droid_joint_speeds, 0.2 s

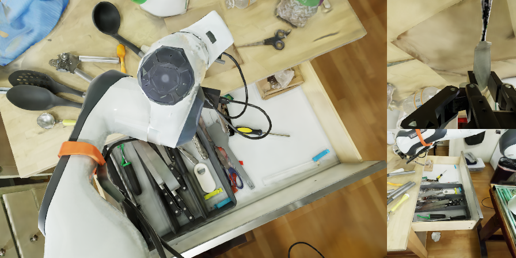R joints 16 52 -42 -81 41 155 -7, 818 -262 78, 50 -31 -81, 50 87 -2, 22. Camera 533 -155 622, 15 -5 -99, -32 -95 0

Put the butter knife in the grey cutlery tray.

[-0.06, -0.93, 0.46, -1.08, 0.21, 0.42, -1.21, 1.00]
